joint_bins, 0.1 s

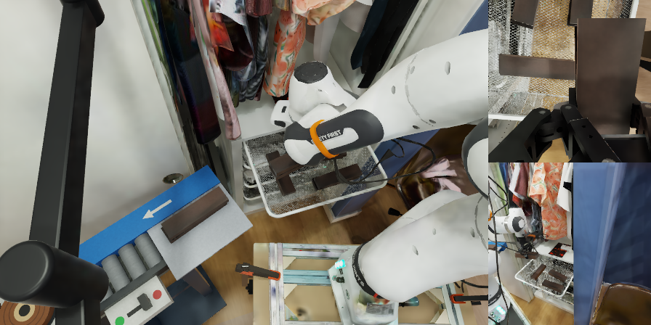R joints 37 -10 -10 -161 -14 146 -76, 155 -309 121, -12 5 -99, -43 90 9, 46. Camera 322 146 968, 1 -45 -89, -100 -2 0

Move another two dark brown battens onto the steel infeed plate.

132 126 131 131 131 124 130 17
